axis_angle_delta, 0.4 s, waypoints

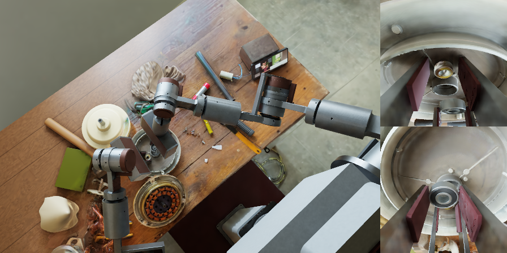R 479 88 48, 1 23 -97, -100 8 1, 31. L 476 145 20, -5 -34 -94, 99 -17 0, 31. Camera 206 153 1206, 21 -18 -96, -65 -76 0

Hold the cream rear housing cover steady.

right position: -0.2 0.2 -0.4; rotation: 0.12 0.61 -0.78 0.2; gripper: 0.0
left position: 0.0 0.0 0.0; rotation: -0.82 0.11 0.57 0.1; gripper: 3.0
